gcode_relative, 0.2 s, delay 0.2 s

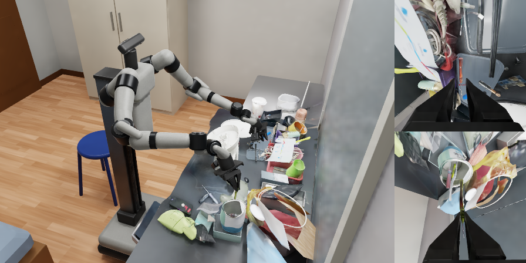R 598 -332 262, 47 -17 -86, 60 78 17, 8. L 607 313 57, 51 13 -85, -86 1 -51, 22. Camera 768 -1210 1123, -29 77 -56, 94 35 0

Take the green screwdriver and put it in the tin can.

T1 G91 G1 X0.5 Y-3.0 Z-30.1 A0.2 B0.0 C0.0 S2.1
T2 G91 G1 X0.1 Y-0.1 Z0.4 A-0.1 B0.1 C0.1 S21.2
